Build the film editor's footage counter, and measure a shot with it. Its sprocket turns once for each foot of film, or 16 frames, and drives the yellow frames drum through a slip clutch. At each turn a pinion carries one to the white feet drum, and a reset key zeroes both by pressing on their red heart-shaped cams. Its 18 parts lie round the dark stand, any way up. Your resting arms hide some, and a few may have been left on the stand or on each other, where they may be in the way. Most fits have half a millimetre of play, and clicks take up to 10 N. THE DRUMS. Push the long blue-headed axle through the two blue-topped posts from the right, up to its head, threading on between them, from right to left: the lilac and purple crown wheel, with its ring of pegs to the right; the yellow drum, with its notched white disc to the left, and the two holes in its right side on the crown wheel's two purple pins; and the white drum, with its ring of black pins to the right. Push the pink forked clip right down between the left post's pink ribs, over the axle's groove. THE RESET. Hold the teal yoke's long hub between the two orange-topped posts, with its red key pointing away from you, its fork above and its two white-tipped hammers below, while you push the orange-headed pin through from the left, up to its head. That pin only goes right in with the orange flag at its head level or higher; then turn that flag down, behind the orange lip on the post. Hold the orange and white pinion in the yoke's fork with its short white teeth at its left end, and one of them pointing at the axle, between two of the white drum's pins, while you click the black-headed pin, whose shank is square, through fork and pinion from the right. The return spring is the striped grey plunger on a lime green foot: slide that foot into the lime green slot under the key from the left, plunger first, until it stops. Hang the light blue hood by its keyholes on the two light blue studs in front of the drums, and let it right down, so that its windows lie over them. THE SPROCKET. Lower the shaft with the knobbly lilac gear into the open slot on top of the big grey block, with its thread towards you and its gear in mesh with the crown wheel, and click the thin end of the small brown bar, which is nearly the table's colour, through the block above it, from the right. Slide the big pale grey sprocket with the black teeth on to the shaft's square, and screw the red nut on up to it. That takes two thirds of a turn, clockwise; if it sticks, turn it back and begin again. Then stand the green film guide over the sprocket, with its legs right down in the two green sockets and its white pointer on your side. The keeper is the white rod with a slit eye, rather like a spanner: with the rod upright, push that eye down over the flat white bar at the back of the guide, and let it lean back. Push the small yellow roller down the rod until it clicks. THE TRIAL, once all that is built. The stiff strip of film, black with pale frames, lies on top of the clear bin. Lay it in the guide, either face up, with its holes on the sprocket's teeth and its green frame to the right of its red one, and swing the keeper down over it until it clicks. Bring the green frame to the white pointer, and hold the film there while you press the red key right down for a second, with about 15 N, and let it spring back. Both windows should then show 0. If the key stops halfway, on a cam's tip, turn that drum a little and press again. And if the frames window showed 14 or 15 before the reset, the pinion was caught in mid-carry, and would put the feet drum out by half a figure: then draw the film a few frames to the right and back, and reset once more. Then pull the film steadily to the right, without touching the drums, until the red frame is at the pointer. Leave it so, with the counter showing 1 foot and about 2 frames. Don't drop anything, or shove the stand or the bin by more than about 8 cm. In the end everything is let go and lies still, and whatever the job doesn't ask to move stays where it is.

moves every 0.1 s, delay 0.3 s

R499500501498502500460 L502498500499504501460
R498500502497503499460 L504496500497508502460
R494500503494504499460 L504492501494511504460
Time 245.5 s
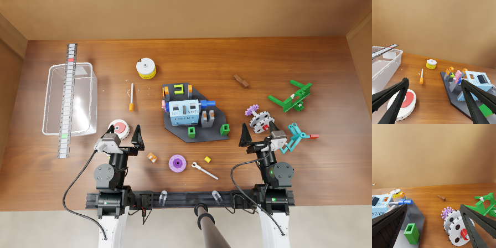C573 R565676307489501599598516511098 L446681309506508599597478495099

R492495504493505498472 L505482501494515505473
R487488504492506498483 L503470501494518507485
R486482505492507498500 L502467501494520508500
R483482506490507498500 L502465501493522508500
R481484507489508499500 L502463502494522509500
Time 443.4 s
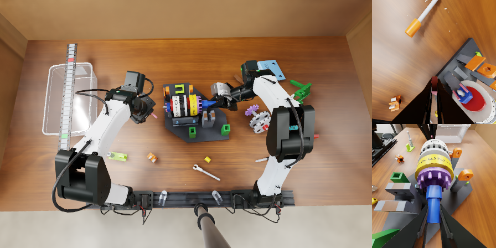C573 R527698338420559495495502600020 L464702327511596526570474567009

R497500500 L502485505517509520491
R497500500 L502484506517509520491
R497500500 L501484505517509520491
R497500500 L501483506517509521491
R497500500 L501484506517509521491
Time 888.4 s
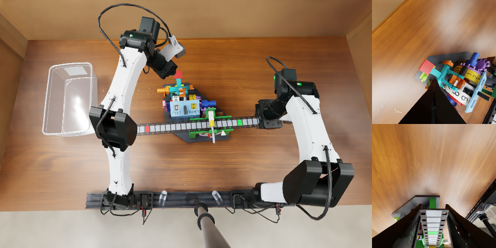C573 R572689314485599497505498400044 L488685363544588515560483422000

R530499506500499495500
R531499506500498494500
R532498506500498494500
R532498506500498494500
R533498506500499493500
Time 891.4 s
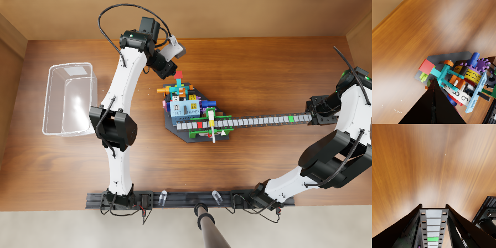C573 R620690318499600497504497400044 L488685363544588514560483422000

R529497507502498496500
R529496507502498496500
R528496507502498496500
R525496507502498497500
R522497506502498497500
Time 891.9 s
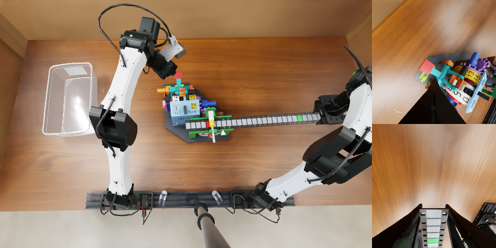C573 R630690318502600497504497400044 L488685363544589514560483422000

R517497506502499498500
R515497506
R516497507502499498500
R517497507502499498500
R517497507502499498500
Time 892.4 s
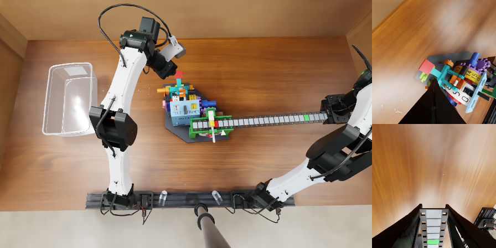C573 R635690319504600497504497400044 L488685363544589514560483422000

R516497507502499498500
R513497506502499498500
R510497506
R509497506
R509497506
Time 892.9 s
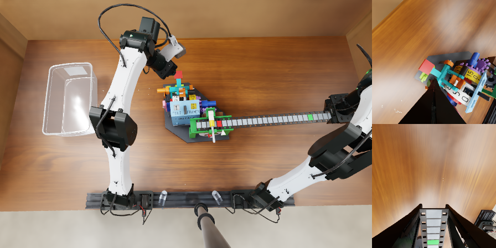C573 R638690319505600497504497400044 L488685363544589514560483422000

R509497506
R506498504
R503499503
R501500502
hold
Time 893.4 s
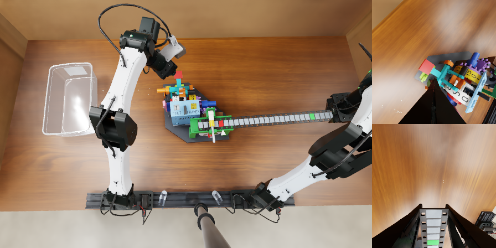C573 R640689320506600498505497400044 L488685363544589514560483422000

hold
hold
R499500501500500501523
R499500501500500500523
R500500501501500500512
hold
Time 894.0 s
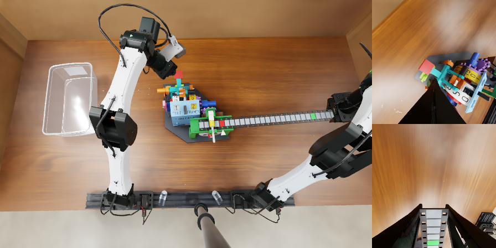C573 R640689320506600498505498400049 L488685363544589514560483422000

R498501499
R498500499
R498501499
R498501499
R497492498499500500500
R495483497499500499500
R497473499500500497500
R501465503502499493500
R504464505503500492500
R504466505503500492500
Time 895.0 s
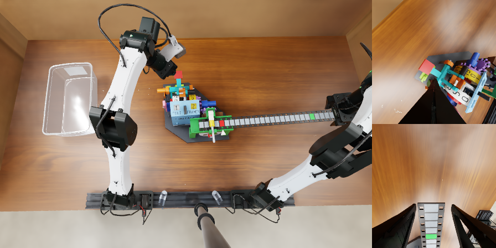C573 R639688319505600496505496400066 L488685363544589514560483422000

R502474506503500493500
R500483505502500494500
R498488503501500496500
R498488503501500496500
R498488503501500496500
